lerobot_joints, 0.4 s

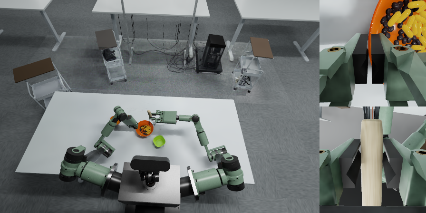R joints 130 -85 -96 -84 85 67 119, 459 41 281, 11 98 -17, -99 8 -14, 21. L joints 47 96 -74 -93 -31 114 -51, 464 183 61, 6 -29 -96, 0 -96 29, 3. Camera -187 -33 1391, 55 1 -83, 5 -100 2
{"right_j1.pos": 129.8, "right_j2.pos": -84.6, "right_j3.pos": -95.8, "right_j4.pos": -84.4, "right_j5.pos": 85.2, "right_j6.pos": 67.4, "right_j7.pos": 119.0, "right_grip.pos": 28, "left_j1.pos": 46.8, "left_j2.pos": 95.9, "left_j3.pos": -73.6, "left_j4.pos": -93.3, "left_j5.pos": -31.3, "left_j6.pos": 114.1, "left_j7.pos": -50.9, "left_grip.pos": 4}

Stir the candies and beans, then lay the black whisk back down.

{"right_j1.pos": 138.4, "right_j2.pos": -79.5, "right_j3.pos": -104.9, "right_j4.pos": -98.6, "right_j5.pos": 68.5, "right_j6.pos": 77.9, "right_j7.pos": 124.6, "right_grip.pos": 0, "left_j1.pos": 46.8, "left_j2.pos": 95.9, "left_j3.pos": -73.6, "left_j4.pos": -93.3, "left_j5.pos": -31.3, "left_j6.pos": 114.1, "left_j7.pos": -50.9, "left_grip.pos": 0}
